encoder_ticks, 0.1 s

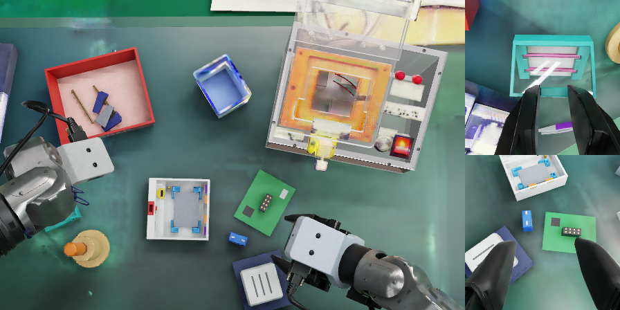R joints 4 -72 13 -46 39 34 25, 174 -93 92, 29 68 -67, 92 -40 -1, 49. L joints -73 65 -79 -10 -16 78 -59, 237 224 68, -10 20 -97, -91 -42 1, 22. Camera 169 -15 859, 15 -2 -99, -1 -100 1
2091,1229,2191,1520,2491,2430,2328,49,1215,2785,1145,1933,1862,2934,1375,22

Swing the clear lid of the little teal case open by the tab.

2091,1229,2191,1520,2491,2430,2328,48,1214,2785,1145,1933,1862,2933,1375,35
